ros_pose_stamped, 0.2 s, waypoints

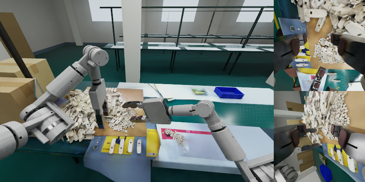R 609 56 120, 43 78 -46, -24 -40 -89, 101. L 579 218 75, -4 1 -100, 100 -4 -4, 101. Base. Camera 57 -1 662, 83 0 -55, 0 -100 0
right_pose: {position: {x: 0.6085, y: 0.0559, z: 0.1203}, orientation: {x: -0.827, y: 0.219, z: -0.125, w: 0.503}}
right_gripper: {position: 0.1009}
left_pose: {position: {x: 0.5795, y: 0.2182, z: 0.0749}, orientation: {x: -0.721, y: -0.693, z: 0.011, w: 0.016}}
left_gripper: {position: 0.1010}
base: {forward: 0.0000, left: 0.0000, turn_left: 0.000}

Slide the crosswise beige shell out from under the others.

right_pose: {position: {x: 0.6085, y: 0.0559, z: 0.1205}, orientation: {x: -0.826, y: 0.219, z: -0.125, w: 0.503}}
right_gripper: {position: 0.1010}
left_pose: {position: {x: 0.5808, y: 0.2163, z: 0.0677}, orientation: {x: -0.722, y: -0.691, z: 0.011, w: 0.009}}
left_gripper: {position: 0.1007}
